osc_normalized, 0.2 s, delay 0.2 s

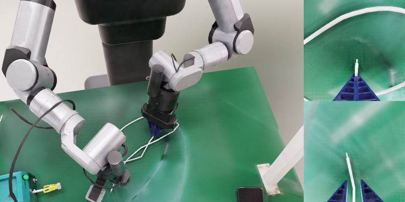R 420 -132 21, 0 1 -100, -59 -81 0, 20. L 286 23 16, 20 -17 -97, 64 76 0, 3. Camera 804 -78 1123, -50 9 -86, 17 99 0

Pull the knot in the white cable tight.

[0.019, 0.001, -0.028, 0.007, -0.002, 0.085, 0.62, 0.000, 0.000, 0.000, 0.000, 0.000, 0.000, 1.00]
